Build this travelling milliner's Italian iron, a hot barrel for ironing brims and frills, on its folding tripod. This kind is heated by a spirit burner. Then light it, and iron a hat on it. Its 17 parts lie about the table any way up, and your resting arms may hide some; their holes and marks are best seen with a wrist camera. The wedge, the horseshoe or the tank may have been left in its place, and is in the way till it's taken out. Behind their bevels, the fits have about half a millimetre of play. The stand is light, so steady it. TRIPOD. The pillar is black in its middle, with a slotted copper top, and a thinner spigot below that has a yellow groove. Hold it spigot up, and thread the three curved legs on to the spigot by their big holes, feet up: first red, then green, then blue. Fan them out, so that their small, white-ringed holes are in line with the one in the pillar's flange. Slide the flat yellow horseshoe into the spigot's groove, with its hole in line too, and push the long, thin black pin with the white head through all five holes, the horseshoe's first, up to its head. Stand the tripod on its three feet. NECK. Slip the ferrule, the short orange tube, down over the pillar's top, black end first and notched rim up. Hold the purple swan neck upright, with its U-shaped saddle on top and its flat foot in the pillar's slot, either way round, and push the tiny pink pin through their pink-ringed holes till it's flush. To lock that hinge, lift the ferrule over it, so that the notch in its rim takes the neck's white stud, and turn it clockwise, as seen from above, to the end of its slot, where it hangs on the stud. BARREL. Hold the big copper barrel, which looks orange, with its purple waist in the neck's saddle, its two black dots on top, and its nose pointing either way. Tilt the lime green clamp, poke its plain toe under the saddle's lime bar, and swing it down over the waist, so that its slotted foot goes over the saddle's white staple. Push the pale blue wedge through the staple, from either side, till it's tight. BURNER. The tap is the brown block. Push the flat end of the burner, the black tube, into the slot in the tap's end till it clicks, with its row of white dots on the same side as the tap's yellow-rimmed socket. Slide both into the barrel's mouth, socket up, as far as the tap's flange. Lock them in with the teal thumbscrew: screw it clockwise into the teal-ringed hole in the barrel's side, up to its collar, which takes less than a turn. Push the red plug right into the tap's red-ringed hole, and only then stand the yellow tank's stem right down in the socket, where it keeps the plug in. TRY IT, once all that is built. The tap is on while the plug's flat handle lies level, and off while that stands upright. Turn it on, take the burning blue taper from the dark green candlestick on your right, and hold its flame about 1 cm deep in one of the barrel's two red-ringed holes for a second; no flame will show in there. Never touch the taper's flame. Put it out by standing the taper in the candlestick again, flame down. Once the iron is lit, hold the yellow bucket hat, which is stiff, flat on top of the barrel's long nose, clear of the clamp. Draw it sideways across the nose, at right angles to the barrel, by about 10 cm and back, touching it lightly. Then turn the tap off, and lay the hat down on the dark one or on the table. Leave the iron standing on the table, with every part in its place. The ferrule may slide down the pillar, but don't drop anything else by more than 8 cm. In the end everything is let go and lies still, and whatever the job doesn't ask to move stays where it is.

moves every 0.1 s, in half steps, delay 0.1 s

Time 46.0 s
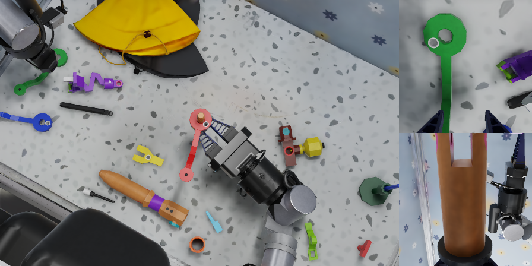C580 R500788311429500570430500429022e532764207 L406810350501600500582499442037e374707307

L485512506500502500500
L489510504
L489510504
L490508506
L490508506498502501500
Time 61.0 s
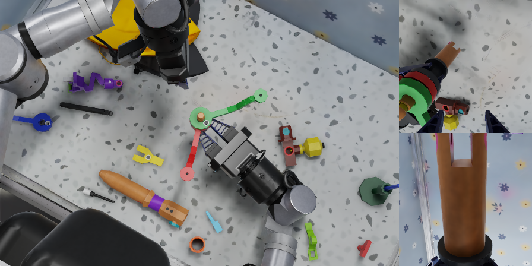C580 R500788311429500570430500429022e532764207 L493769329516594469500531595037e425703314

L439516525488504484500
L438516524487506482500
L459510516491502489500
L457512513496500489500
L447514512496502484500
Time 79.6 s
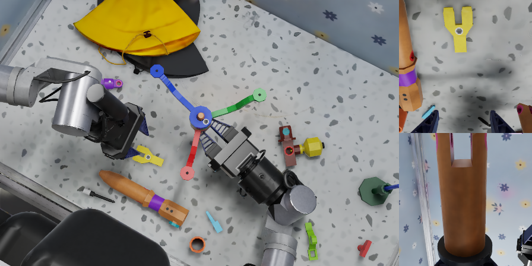C580 R500788311429500570430500429022e532764207 L470793298526596490541498591045e385716311

L488568479
L493542483498498501500e494534490
L501534493e501534490
L510534497
L508534498
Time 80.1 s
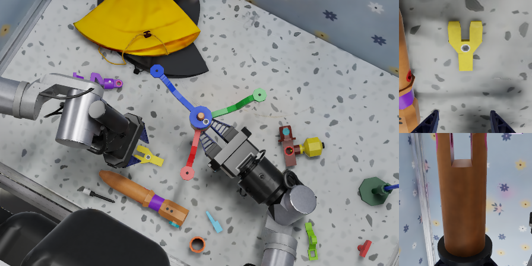C580 R500788311429500570430500429022e532764207 L469805295526596491539498592045e385723309

L505528497
L503522498
L503518498
L502516499
L502516499
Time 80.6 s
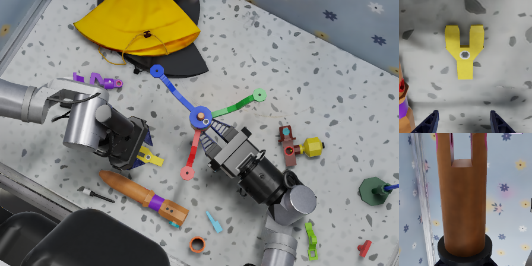C580 R500788311429500570430500429022e532764207 L471811294526596491539498592045e386727308

L502516499
L502514499
L502512499
L502508499
hold
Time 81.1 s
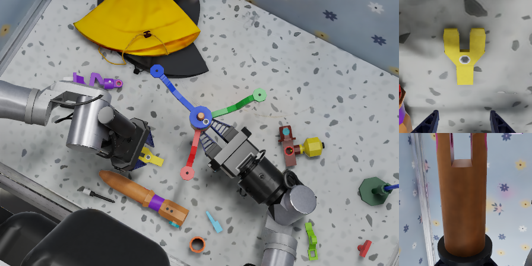C580 R500788311429500570430500429022e532764207 L471814294526596491539498592045e388729307

hold
hold
L506526499498498501500
L511544499497500504500
L510546497
L507532501499500503500
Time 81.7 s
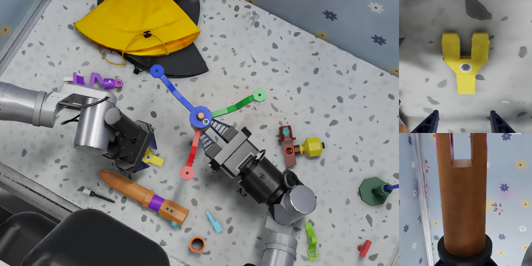C580 R500788311429500570430500429022e532764207 L473820293525596490539500592045e390733307

L505526497
L505524497
L505522497
L502516499
L502514499
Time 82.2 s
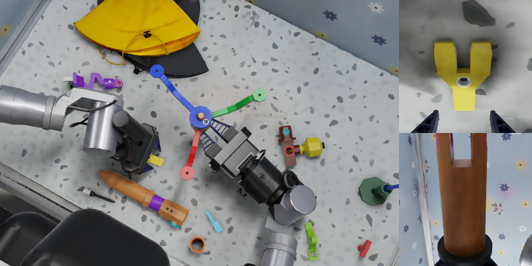C580 R500788311429500570430500429022e532764207 L475826293524596489539500592045e393737306

L503514498
L503514498
L502512499
L502510499
L502504499e501510493
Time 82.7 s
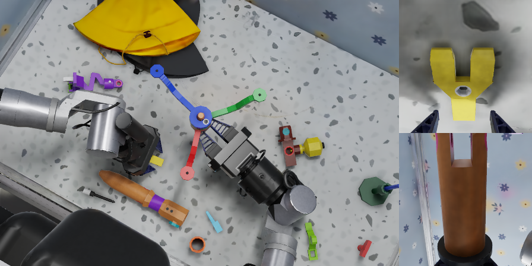C580 R500788311429500570430500429022e532764207 L475829293524596489539500592045e394738305

hold
hold
hold
L501504502
L501508502
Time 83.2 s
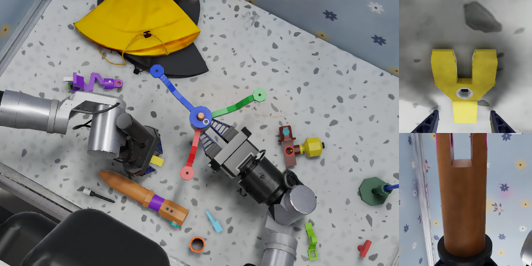C580 R500788311429500570430500429022e532764207 L475830292524597489539500592045e394739304

L500506500
hold
L500500500
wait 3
L500500500500500500460
L500500500500500500460
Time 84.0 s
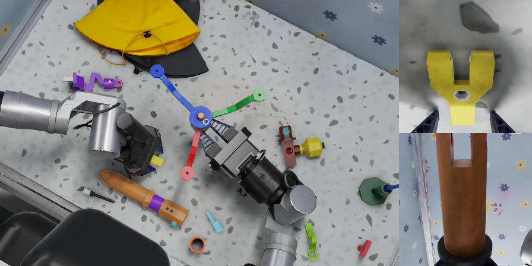C580 R500788311429500570430500429022e532764207 L476830293524596490539500592038e395740304

L500500500500500500470
L500500500500500500482
L500500500500500500482
L500500500500500500482
L500452500
L500404500
L510378506
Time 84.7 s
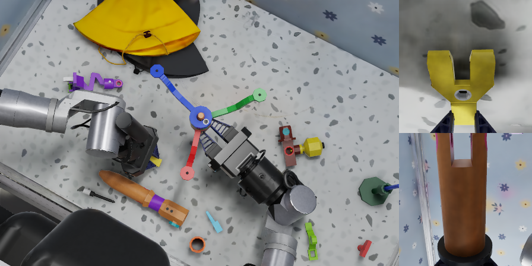C580 R500788311429500570430500429022e532764207 L475824292523597489538502592019e394737305

L508380502
L518384508503504498490e504464516
L529386516503506498490e519470517
L546390520503508496490
L553392525503508496490
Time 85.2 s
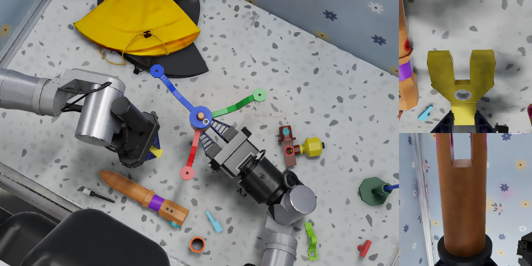C580 R500788311429500570430500429022e532764207 L480792294523597489542501591019e398725311

L560398526503510498490
L565400525503512498490
L574406521502514499490
L580412519502514499490e592462503
L577436507502514499490e587470495
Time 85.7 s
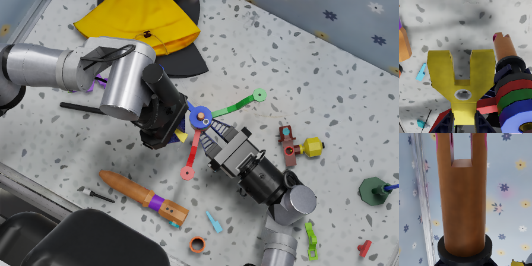C580 R500788311429500570430500429022e532764207 L497768299521597487553500585019e415715315

L571458499501516497490
L562472495500516500490
L540480498501508502490
L531500494500508500490
L529516490500510500490
